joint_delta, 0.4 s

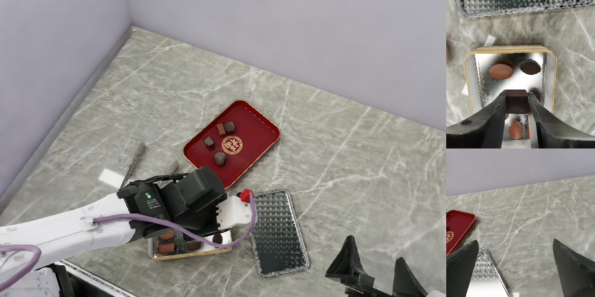R joints 25 48 21 26 23 11, 308 -219 232, 100 5 0, 5 -98 -18, 89. L joints -37 91 58 -29 14 18, 256 73 82, 20 -47 -86, -87 -50 7, 26. Camera 167 -7 773, 36 17 -92, 41 -91 -1

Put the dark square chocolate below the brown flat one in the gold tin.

L500584501499502500490
